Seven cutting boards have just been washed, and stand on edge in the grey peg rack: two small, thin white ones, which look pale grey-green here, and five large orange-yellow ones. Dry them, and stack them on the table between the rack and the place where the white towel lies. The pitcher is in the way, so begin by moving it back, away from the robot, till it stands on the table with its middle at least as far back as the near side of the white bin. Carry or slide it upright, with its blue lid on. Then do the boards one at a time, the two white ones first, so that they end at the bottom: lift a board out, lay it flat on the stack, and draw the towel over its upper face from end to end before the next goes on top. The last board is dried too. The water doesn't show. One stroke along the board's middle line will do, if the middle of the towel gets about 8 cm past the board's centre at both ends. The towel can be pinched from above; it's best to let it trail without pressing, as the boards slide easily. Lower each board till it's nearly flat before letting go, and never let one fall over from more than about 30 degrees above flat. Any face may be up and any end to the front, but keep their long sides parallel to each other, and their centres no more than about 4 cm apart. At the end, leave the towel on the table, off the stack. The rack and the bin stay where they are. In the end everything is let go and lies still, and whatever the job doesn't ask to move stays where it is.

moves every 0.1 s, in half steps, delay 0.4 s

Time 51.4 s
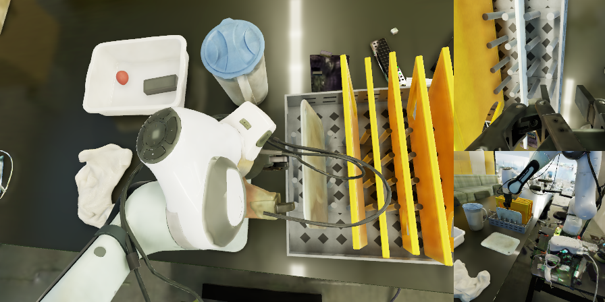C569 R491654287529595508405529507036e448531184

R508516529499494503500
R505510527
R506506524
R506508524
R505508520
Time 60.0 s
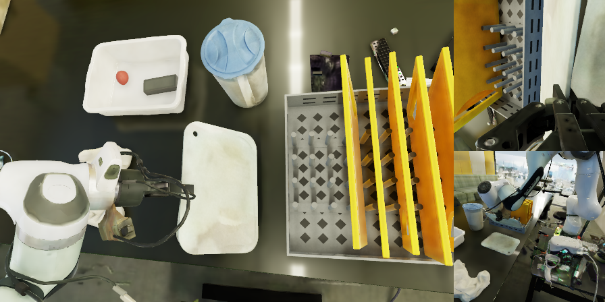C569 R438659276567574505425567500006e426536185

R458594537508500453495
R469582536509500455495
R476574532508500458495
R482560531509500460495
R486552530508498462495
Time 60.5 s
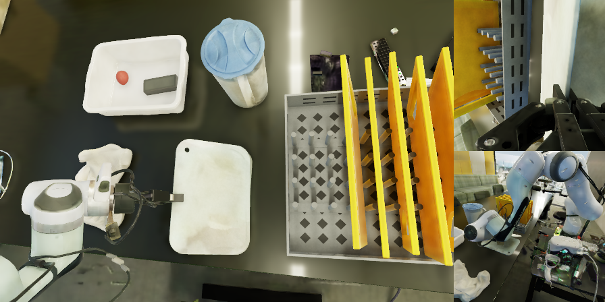C569 R423686275583555503445583498006e406560201

R490542530507498470495
R494534528506498472495
R496518527506498481495
R495506525506496486494
R492496524506496499519
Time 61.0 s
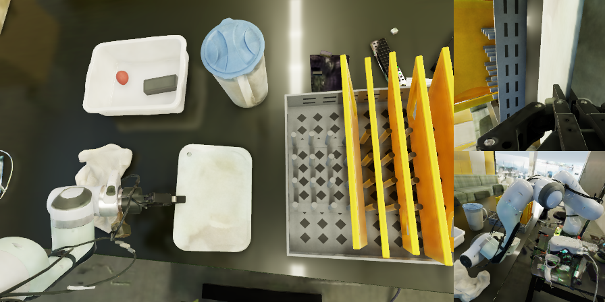C569 R419702276592538503462592499007e396584207

R491488522505496511519
R490486521505496522537
R495480516505498531527
R499474507506500538538
R502470499505500540528
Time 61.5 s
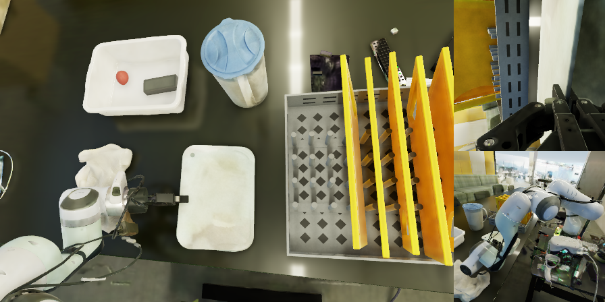C569 R419708277595531503469595500012e394595208

R500470491505502540539
R497472486504502538529
R489474483504502529525
R484476481503502523517
R486478482503500514507
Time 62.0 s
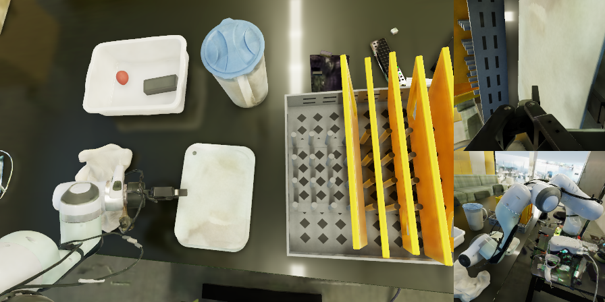C569 R417709281587549505451587500058e398587209

R491484482502500508500
R499488485
R503490487
R504490491
R505488493
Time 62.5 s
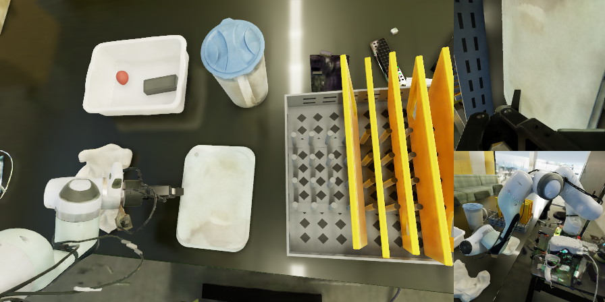C569 R414707281578563505437578501088e403576209

R505488493
R504490496
R504492498
R503496501
hold
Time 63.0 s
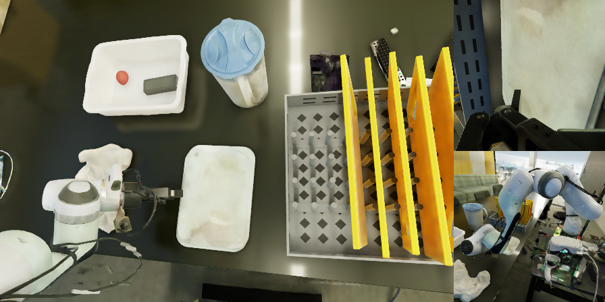C569 R414707280577564505436577501088e403575209

R502502504
R502504504
R500502504
R500502504
R500502504
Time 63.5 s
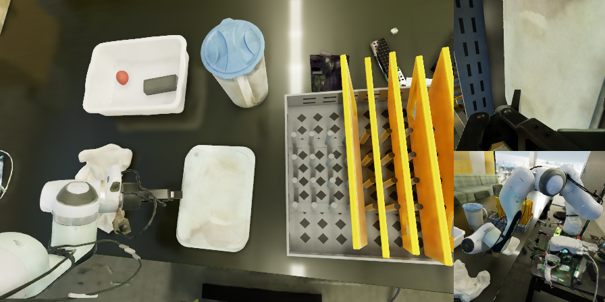C569 R415706279577564505436577502088e404572208

R500502504
R500502504
R500502504
R500502504
R500502504
R499504503
R499504503
R499504503
R499502503
R497502504
R497500504
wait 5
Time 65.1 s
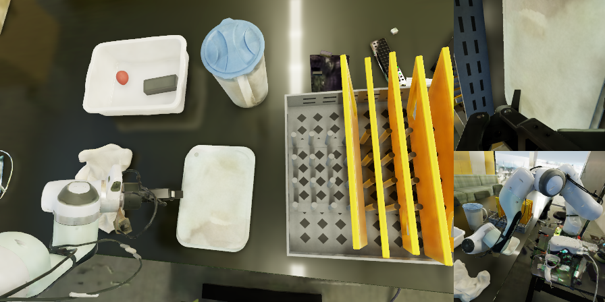C569 R415706279577564505436577502088e404573208

R482474500499500507500
R464450500499502516500
R424420496499502534500
R389394489496502549500
R356398472491502558500
R341412460490502564500
R332440451489500562500
R328466448491500561500
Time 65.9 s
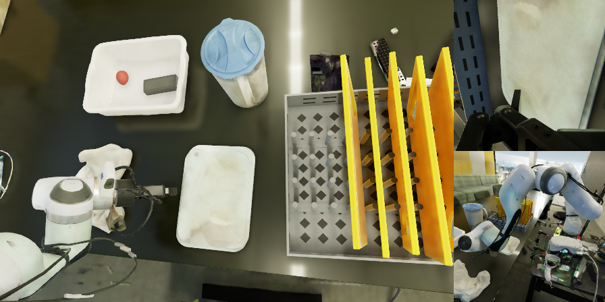C569 R408702282572569507431572504088e404570207

R328480448490500559500
R327486451490500559500
R327484455491500558500
R328480462491500558500
R350482469493498548500
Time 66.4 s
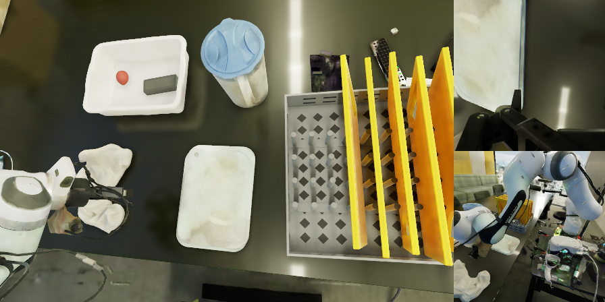C569 R375690279542590505409542504088e408558202

R370488474494498541500
R399504482494498528500
R418516488494498519500
R446516496495498512500
R466512499496498509500
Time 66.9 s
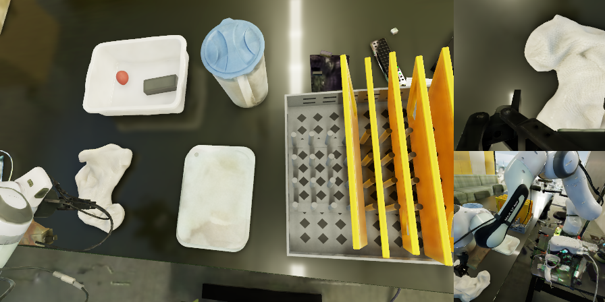C569 R343688272511599503401511504088e408558202

R478504500496500506500
R484496499496500506500
R486492498498498505500
R487492496498498505500
R489494496
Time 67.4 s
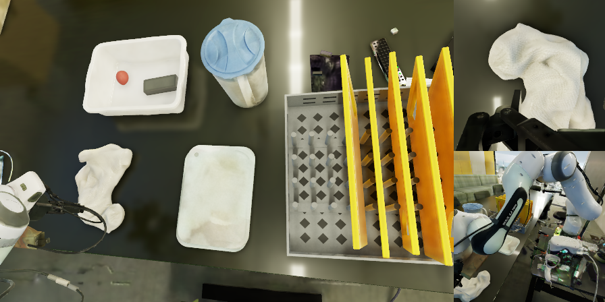C569 R333691270503600501400503504088e407561203

R494496496
R499496498
hold
hold
hold
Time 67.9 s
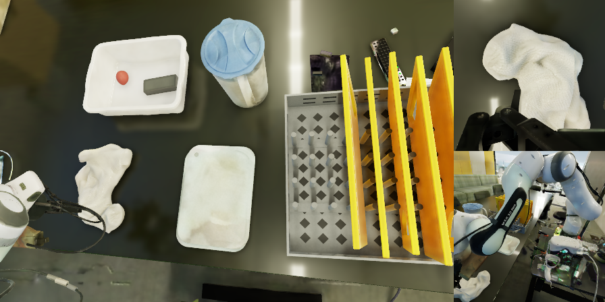C569 R331690270501600501400501504088e406562203

hold
hold
hold
hold
hold
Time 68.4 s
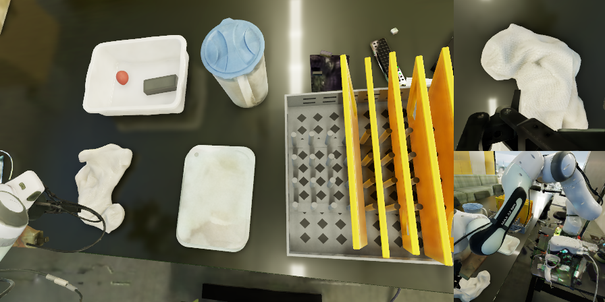C569 R331690270500600500400500503088e406562203

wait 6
R500528500
R498556501500496500500
R493596504500494500500
R489628510500490500500
R489634514502492499500
R486628521504492498500
R483608524504494498500
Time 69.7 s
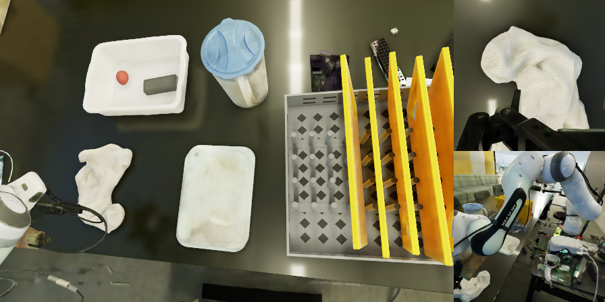C569 R331693269500600500400500503088e406563204

R483592524505496497500
R484562526505498497460
R486540525505498497460
R488524524505498497460
R492524515505496497460
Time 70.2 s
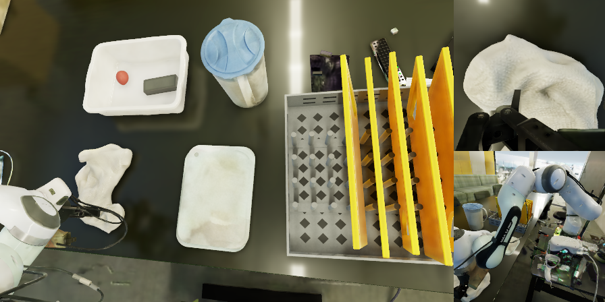C569 R331712267499600497400499500088e403574208

R497532508504496496460
R503538501502498495460
R508544498501498493460
R508544498501498493460
R508544498501498493460
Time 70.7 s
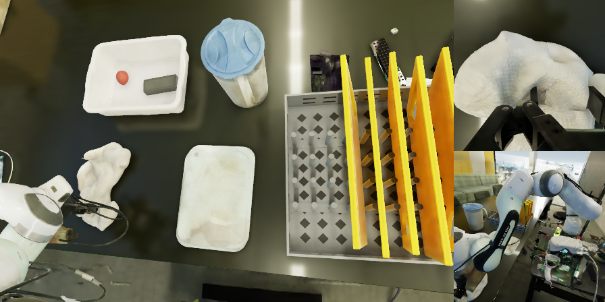C569 R329714270497600499400497499052e402578209

R508544498501498493490
R508544498501498493490
R508544498501498493490
R508544498501498493490
R508544498501498493490
R508544498501498493490
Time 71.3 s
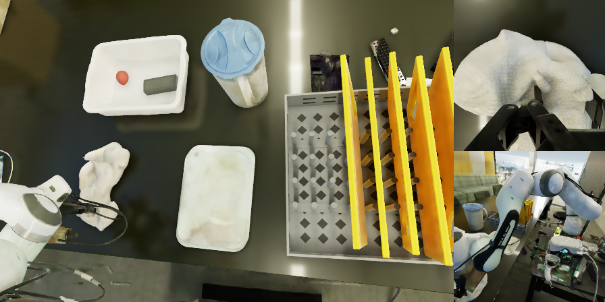C569 R328713271497600499400497499048e402577209

R508544498501498493490
R508544498501498493490
R508544498501498493490
R508544498501498493490
R508544498501498493490
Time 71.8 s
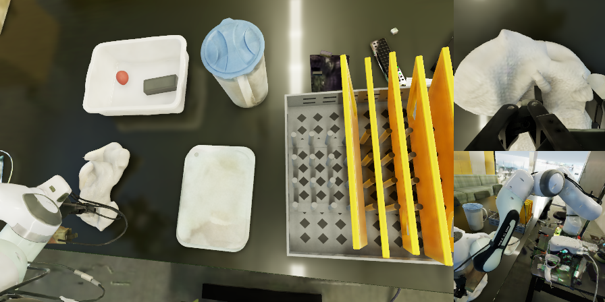C569 R328713271497600499400497499048e402577209

R509544500501498493490
R509544500501498493490
R514514502501498493490
R521484505501498493490
R534434510501498493490
R545384513501500493490
R556338514499500494490
R563310509497500495490
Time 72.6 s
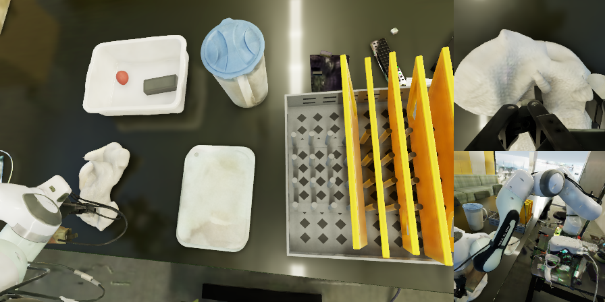C569 R328713271497600500400497499048e403576209

R575306507496500493490
R589314507496500493490
R612344517495500494490
R631368528496500496490
R653408541496500496490
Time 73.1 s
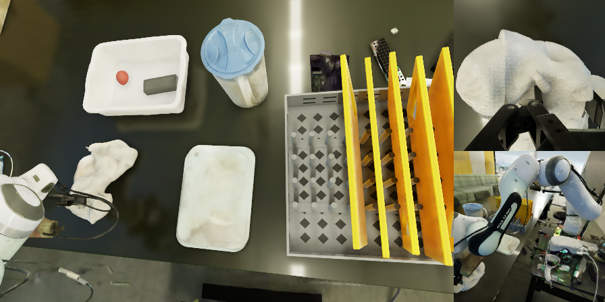C569 R333692276497600502400497499048e408564206

R665438551
R669468555494500496490
R669486560
R667494563
R666496566
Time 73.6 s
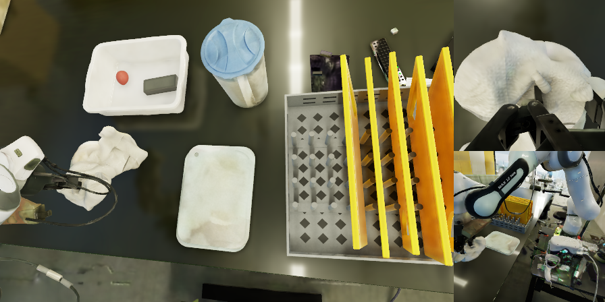C569 R354665285499600502400499499048e421547199

R662494568
R660492571
R659494574
R658498577
R650532556491502500490
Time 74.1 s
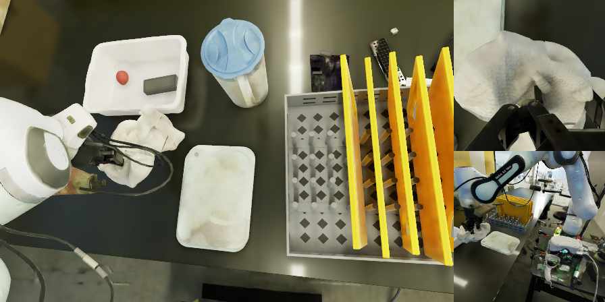C569 R387662298499600501400499500048e432544199

R642564538487504500490
R601608491479508502490
R561638458474510502490
R521648440474510502490
R500648435476508501490
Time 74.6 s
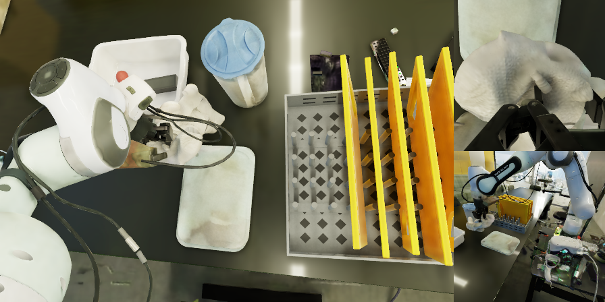C569 R420662308500600500400500501048e441546202

R491640442480508501490
R492634453482510500490
R491610437486510498490
R491586420489510496490
R488552401496508496490
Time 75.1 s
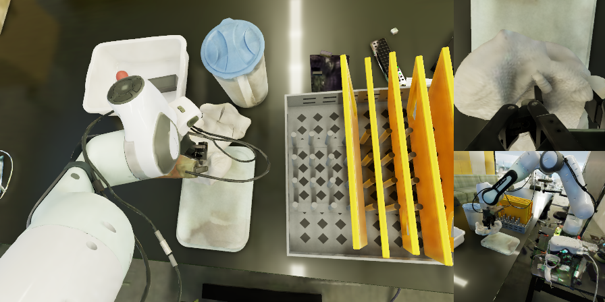C569 R431686298498599485400499505048e446554209

R488524383500508496490
R488502369502506495490
R489488360502506495490
R490482352499506494490
R489482351500506496490
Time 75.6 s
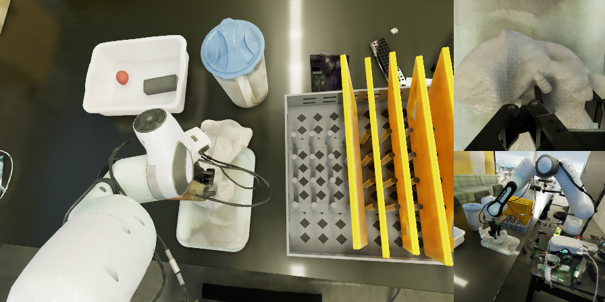C569 R428705284496597477400498507048e446559213

R488484353500506496490
R487486354502506495490
R487486356503506496490
R485486360503506496490
R486486375503506496490
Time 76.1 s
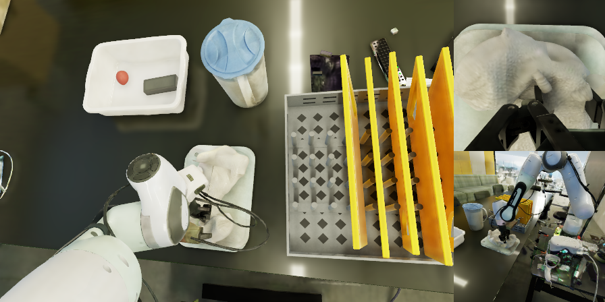C569 R426706259496597477400498508048e444549205

R489486394503506496490
R491486433503506496490
R494488467501506497490
R495490491501506497490
R494492505501506497490
